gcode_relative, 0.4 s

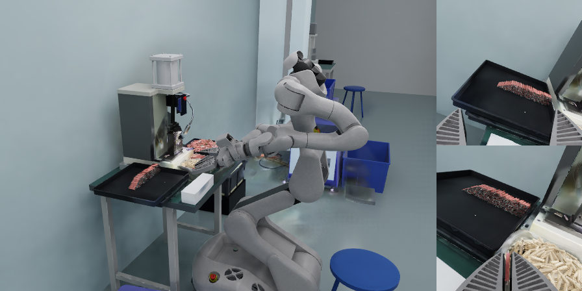R 466 19 49, 84 30 -45, 44 -87 24, 9. L 352 256 180, 93 0 -38, 13 -93 33, 119. Camera -316 1663 825, 35 -87 -34, -93 -38 0

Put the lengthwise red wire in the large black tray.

T1 G91 G1 X-0.3 Y0.6 Z-0.9 A0.1 B0.2 C0.2 S0.0
